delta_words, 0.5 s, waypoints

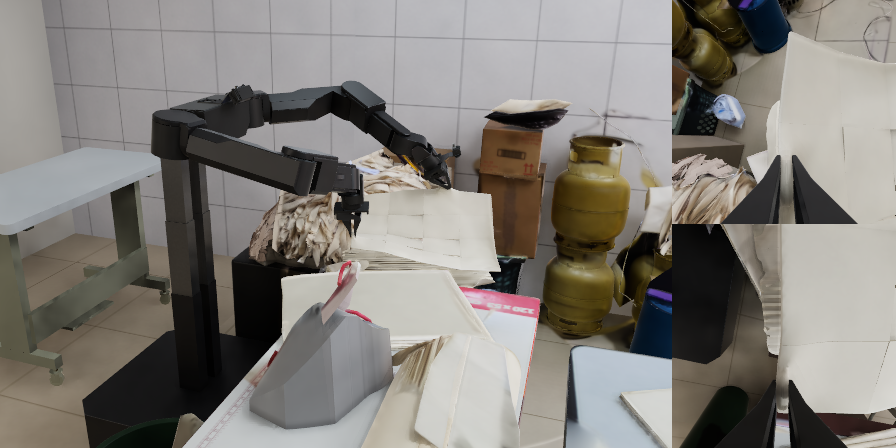R 51 699 1836, 6 99 12, 100 -5 -8, 8. L 363 613 2046, 62 78 12, -11 23 -97, 9. Camera 769, 0 34 94, 100 0 0

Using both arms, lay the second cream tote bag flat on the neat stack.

R left 15 down 87 away 26 tipnear 1 ccw 1 tipright 2 close 8 L left 17 down 92 away 47 ccw 1 tipright 3 close 9
